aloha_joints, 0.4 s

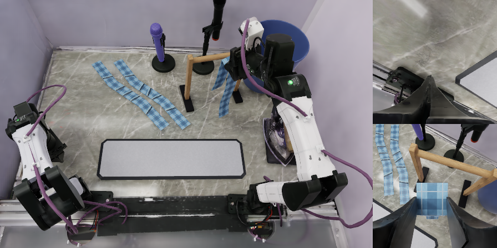R joints 14 75 88 -38 -16 -10, 355 -179 364, 79 48 -38, 54 -84 6, 44. L joints 33 61 44 -64 -2 -10, 125 389 92, 11 11 -99, 69 -72 0, 0. Camera -217 -6 980, 49 -4 -87, 1 -100 6
[0.585, 1.071, 0.776, -1.124, -0.036, -0.176, 0.00, 0.244, 1.301, 1.531, -0.658, -0.287, -0.180, 0.50]

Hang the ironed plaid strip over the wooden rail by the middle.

[0.585, 1.071, 0.776, -1.124, -0.036, -0.176, 0.00, 0.131, 1.416, 1.873, -0.645, -0.241, -0.069, 0.32]
